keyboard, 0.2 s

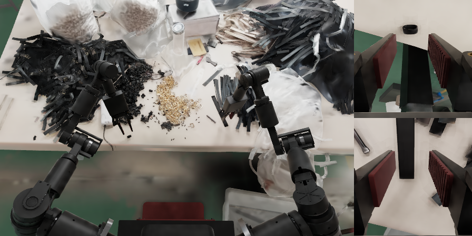R 297 1155 531, 0 100 -1, 95 0 33, 38. L -234 1138 447, 21 86 -46, 92 -1 40, 37. Camera 1195, 2 91 41, 100 -2 0

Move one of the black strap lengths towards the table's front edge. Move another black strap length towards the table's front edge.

R> z2 L> d1 f1 s1 z2
